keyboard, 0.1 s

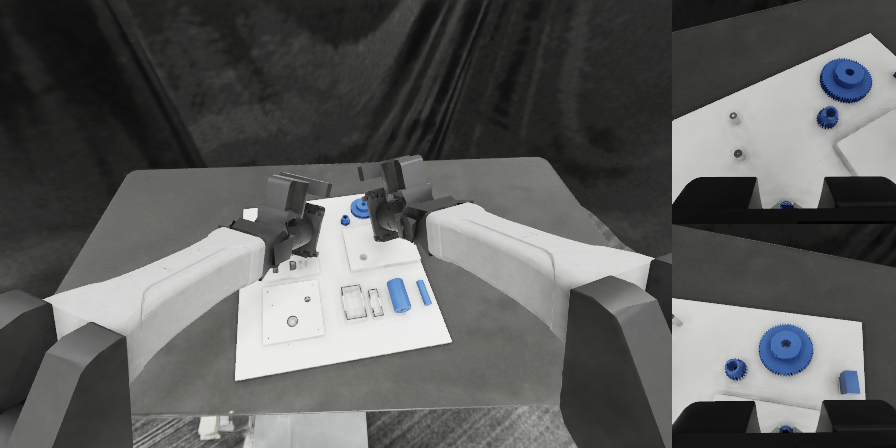R 83 508 369, -22 71 67, 95 0 31, 10. L -65 520 343, 25 70 67, 94 -1 -34, 10. Camera 544, -2 79 61, 100 2 0

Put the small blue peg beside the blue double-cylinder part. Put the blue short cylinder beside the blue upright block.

R> x10 L> a1 r4 x10
